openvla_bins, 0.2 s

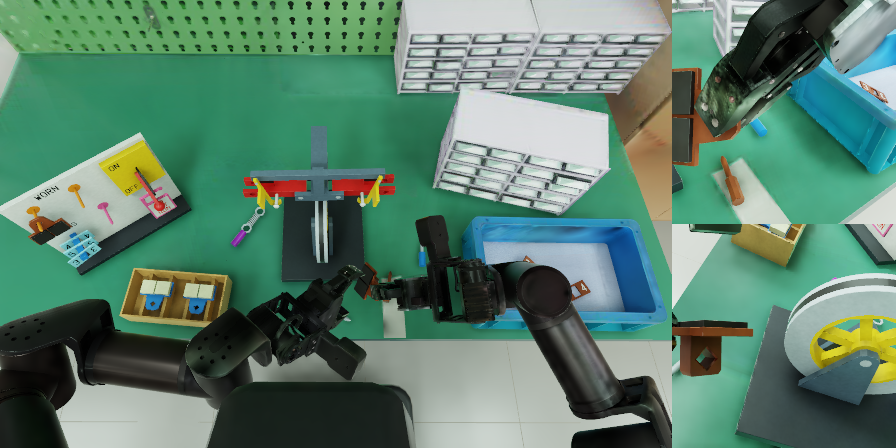R 83 132 835, -63 13 76, 76 -6 64, 5. L 31 126 824, 62 -21 76, -29 84 46, 89. Camera 990, 0 -43 -90

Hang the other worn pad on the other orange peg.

129 128 128 128 129 128 0 130 127 128 129 123 130 217
